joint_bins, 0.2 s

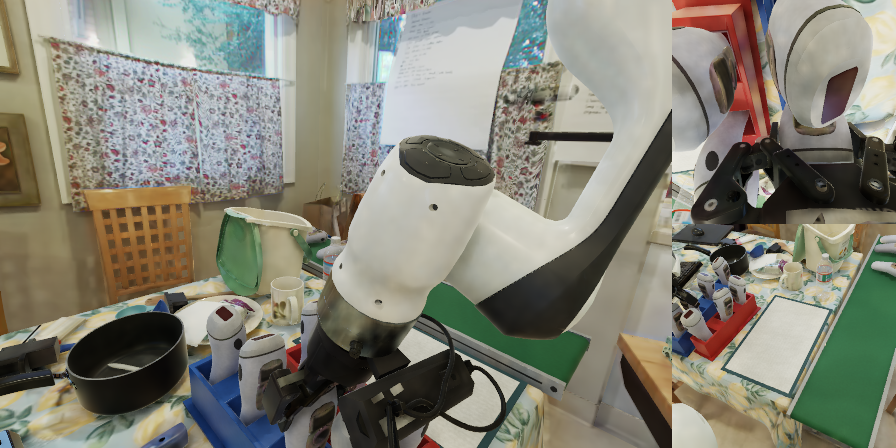R joints 22 34 -1 -116 -53 161 102, 607 232 143, 37 -13 -92, 49 87 8, 69. Camera 456 521 471, 39 -88 -27, -91 -41 4

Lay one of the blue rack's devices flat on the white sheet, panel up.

123 113 135 123 140 119 114 88
